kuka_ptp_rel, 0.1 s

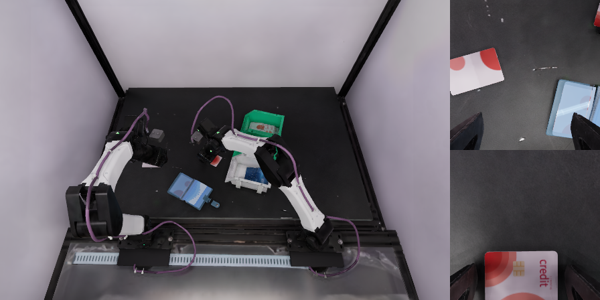R joints 47 137 104 -34 -6 -12, 364 107 14, 21 36 -91, 87 -50 0, 64. L joints 3 78 55 -51 11 16, 281 285 125, 29 -18 -94, -28 -96 10, 66. Camera -182 -3 965, 51 3 -86, 2 -100 -2

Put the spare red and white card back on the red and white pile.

R: PTP_REL {A1 0.01, A2 0.03, A3 0.05, A4 -0.04, A5 0.02, A6 -0.11}
R: GRIP(62.6)
L: GRIP(65.8)
